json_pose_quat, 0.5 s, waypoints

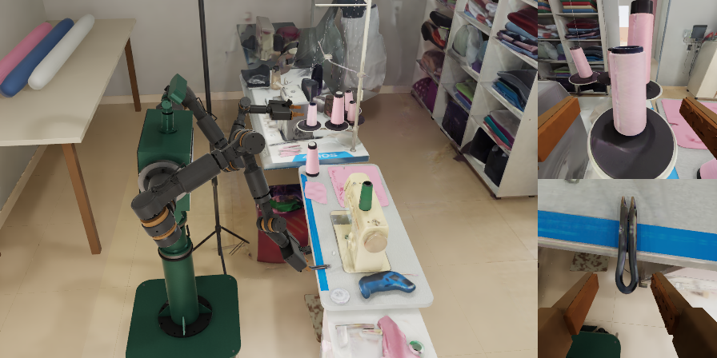R 509 -249 27, 59 5 -81, 9 -100 0, 38. L 602 582 247, 99 4 -10, 4 -100 0, 72. Camera 238 -1540 1310, 8 82 -56, 100 -10 0
{"right": {"position": [0.509, -0.249, 0.027], "rotation": [0.014, -0.950, -0.044, -0.310], "gripper": 0.038}, "left": {"position": [0.602, 0.582, 0.247], "rotation": [0.012, -0.742, -0.015, -0.670], "gripper": 0.072}}

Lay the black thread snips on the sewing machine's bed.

{"right": {"position": [0.520, -0.248, 0.016], "rotation": [0.013, -0.950, -0.040, -0.310]}, "left": {"rotation": [0.012, -0.743, -0.016, -0.670]}}
